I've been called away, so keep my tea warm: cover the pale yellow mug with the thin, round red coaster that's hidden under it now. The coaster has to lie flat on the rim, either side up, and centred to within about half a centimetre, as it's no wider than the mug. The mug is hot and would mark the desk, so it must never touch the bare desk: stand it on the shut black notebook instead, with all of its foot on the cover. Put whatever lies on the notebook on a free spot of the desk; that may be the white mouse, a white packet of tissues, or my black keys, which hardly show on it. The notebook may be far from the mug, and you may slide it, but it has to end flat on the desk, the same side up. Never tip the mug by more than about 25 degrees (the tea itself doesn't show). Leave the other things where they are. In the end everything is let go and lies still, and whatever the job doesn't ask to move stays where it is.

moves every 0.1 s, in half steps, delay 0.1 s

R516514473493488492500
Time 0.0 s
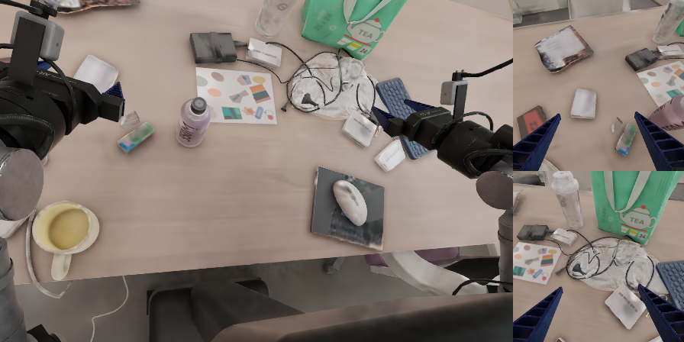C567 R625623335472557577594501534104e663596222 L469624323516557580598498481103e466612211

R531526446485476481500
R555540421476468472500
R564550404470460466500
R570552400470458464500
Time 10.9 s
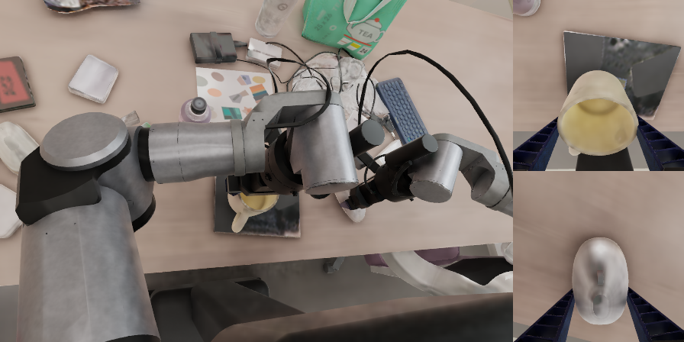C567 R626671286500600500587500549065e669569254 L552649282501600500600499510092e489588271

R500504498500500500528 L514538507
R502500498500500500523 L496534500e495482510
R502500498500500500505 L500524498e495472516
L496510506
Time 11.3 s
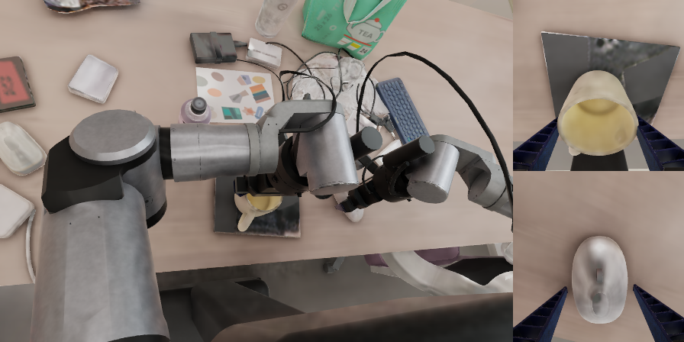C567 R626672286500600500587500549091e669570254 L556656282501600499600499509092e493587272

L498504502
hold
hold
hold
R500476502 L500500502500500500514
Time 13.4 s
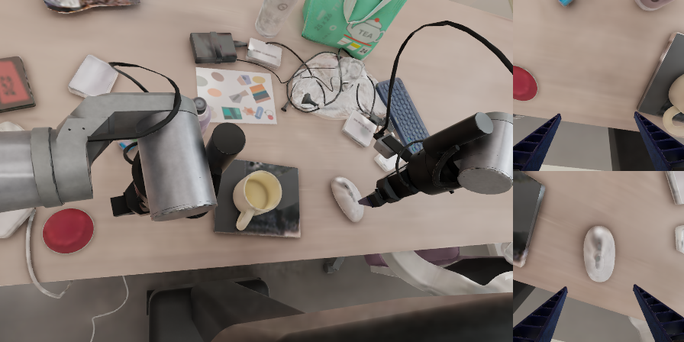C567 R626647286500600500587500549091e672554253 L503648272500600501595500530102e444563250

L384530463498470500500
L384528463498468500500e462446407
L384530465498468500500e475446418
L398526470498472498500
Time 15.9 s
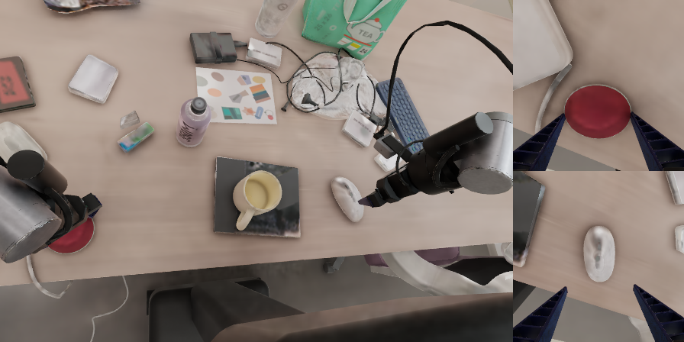C567 R626647286500600500587500549091e672554253 L461674261500600500577500564091e433556225

L500502498500500500482
L500502498500500500482
L500502498500500500482
L502470498
L504438498
L541424515
L583428523
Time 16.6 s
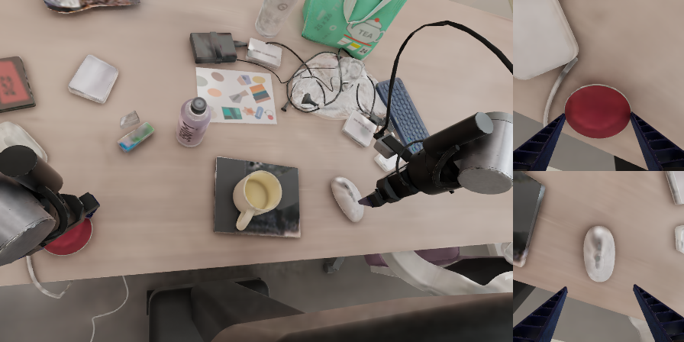C567 R626647286500600500587500549091e672554253 L462666260500600500576501564090e433552225

L612438529
L616448531
L618454533
L616454533
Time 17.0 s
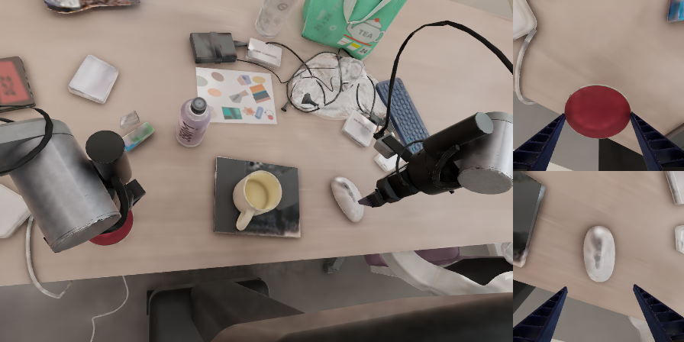C567 R626647286500600500587500549091e672554253 L483655265500600499576501565090e435556233

L616452531e547574581
L616452531e563570590
L618454531
L614456533
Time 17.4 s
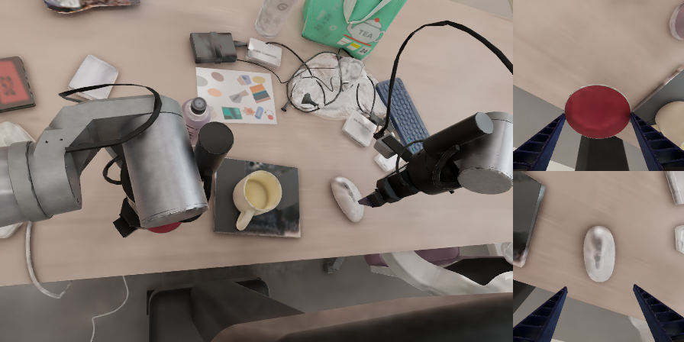C567 R626647286500600500587500549091e672554253 L507645271500600499577500564090e446569250

L614464531502516500490
L616474531502530500490
L616486529500546502490e615480583
L614494529500560502490e618466571
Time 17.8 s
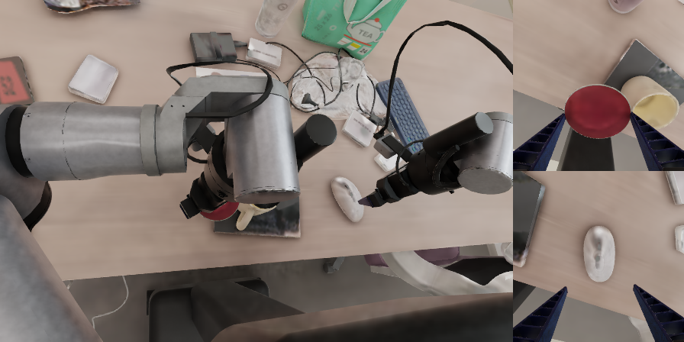C567 R626647286500600500587500549091e672554253 L532639277501600500586500551090e467574268

L600498530502556502490
L587500523502546500490
L563502518500534500490
L545500515500524500490e549470517
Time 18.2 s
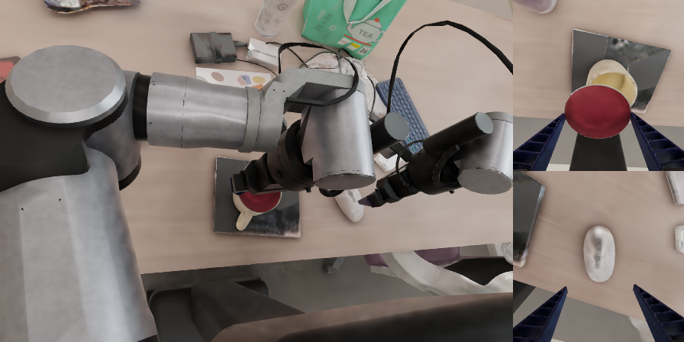C567 R626647286500600500587500549091e672554253 L552639281500600500599500515090e487570278

L522500507500510502490e525472512
L504498506
hold
hold
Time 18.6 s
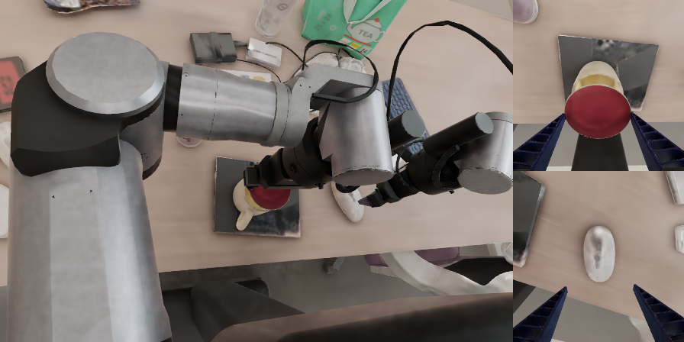C567 R626647286500600500587500549091e672554253 L556639282500600500600500508090e492567280

hold
L498524504
L500548508
L500548502
L500532500
L502520498
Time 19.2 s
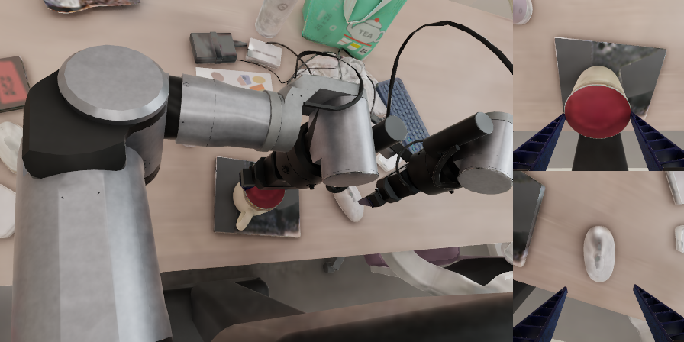C567 R626647286500600500587500549091e672554253 L556646284499600500600501509090e493570279

L500516498
L500510498
L500504500
hold
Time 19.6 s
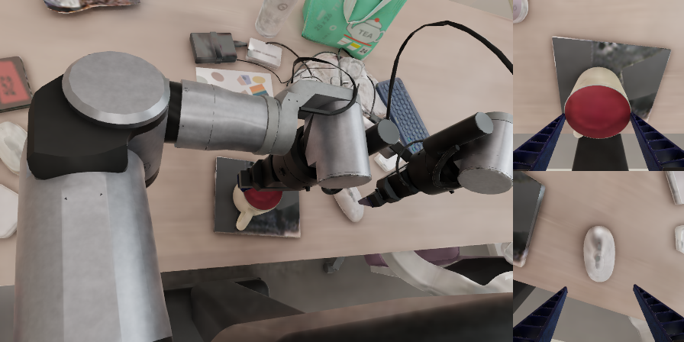C567 R626647286500600500587500549091e672554253 L556649283499600500600501509090e493571278

hold
L502500500500502498514
L502500500500502498514
L500500500500500500511
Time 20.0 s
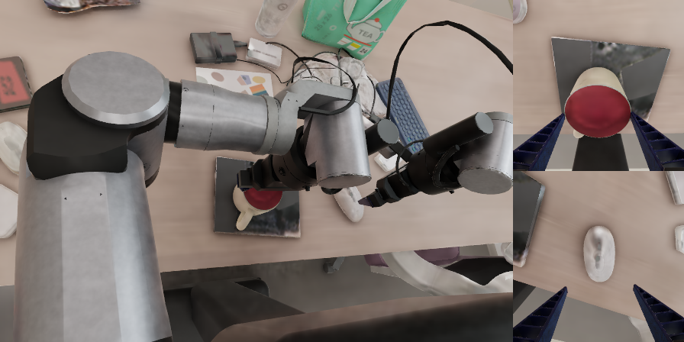C567 R626647286500600500587500549091e672554253 L556649284500600500600500508097e493571278

hold
hold
L500498500
L500472496
L500446492
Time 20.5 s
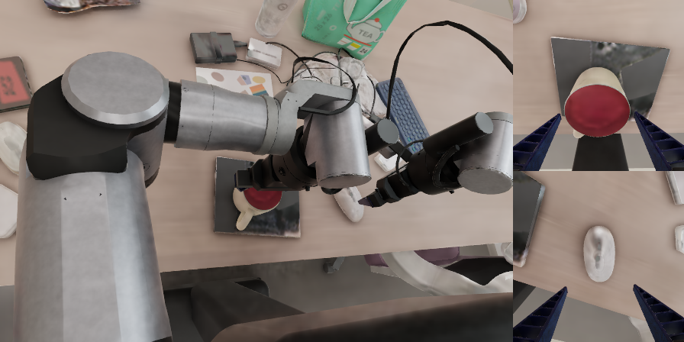C567 R626647286500600500587500549091e672554253 L556648283500600500600500508102e492571279

L502430494
L502430492e497446510
L502444494e499448510
L502458498
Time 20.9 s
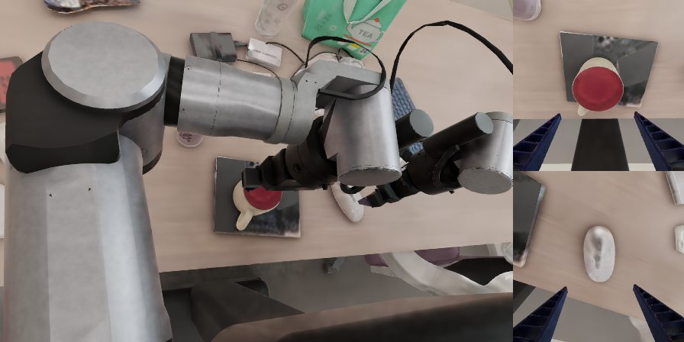C567 R626647286500600500587500549091e672554253 L556637281500600499600500508102e492564280

L500480498
L500492500
hold
hold
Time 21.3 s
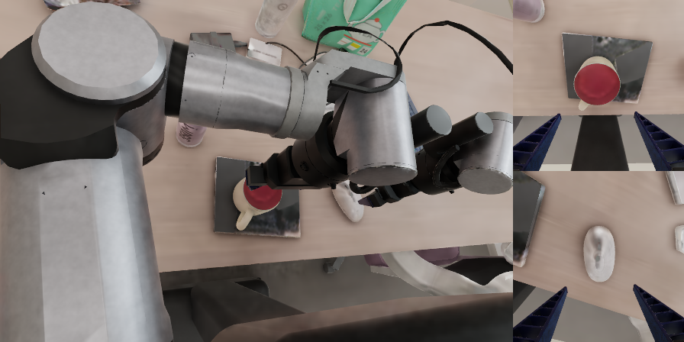C567 R626647286500600500587500549091e672554253 L557632281500600500600500508102e492560281

hold
hold
hold
hold
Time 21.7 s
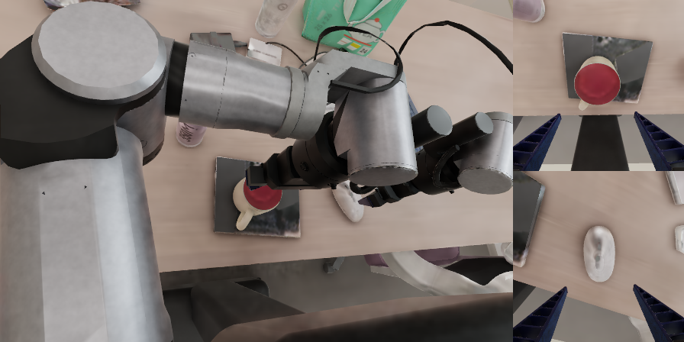C567 R626647286500600500587500549091e672554253 L557631281500600500600500508102e492560281

hold
hold
hold
hold
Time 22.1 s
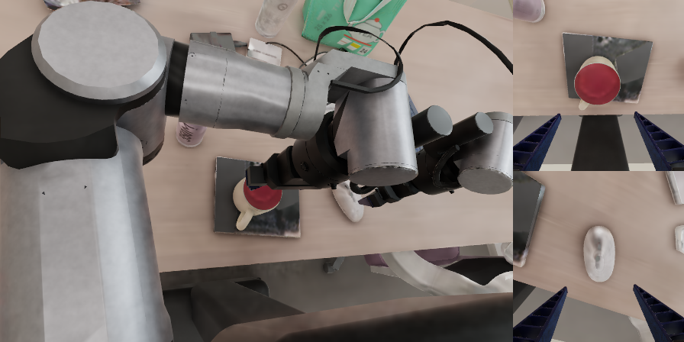C567 R626647286500600500587500549091e672554253 L556631281500600500600500508102e492560281

hold
hold
hold
hold
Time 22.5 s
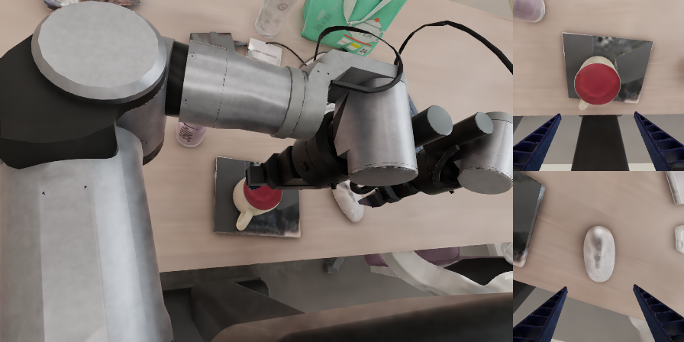C567 R626647286500600500587500549091e672554253 L556631281500600500600500508102e492560281

done
